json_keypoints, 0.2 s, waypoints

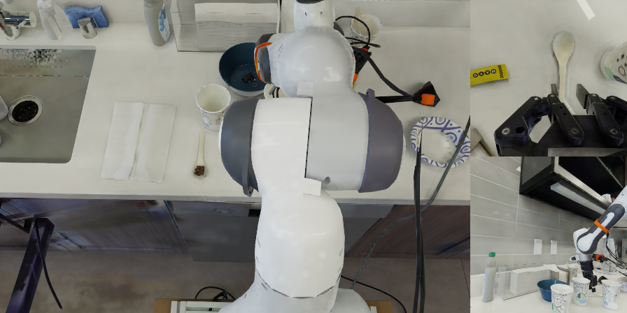R 570 -127 46, -14 -22 -96, -83 56 -1, 32. Camera -38 85 954, 45 2 -89, 2 -100 -1
{"arm": {"points": [586.8, -100.1, 161.4, 591.4, -141.3, 45.8, 548.1, -112.4, 45.5]}}

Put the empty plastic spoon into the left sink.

{"arm": {"points": [585.0, -109.2, 135.0, 588.5, -149.1, 19.0, 545.8, -120.0, 19.2]}}
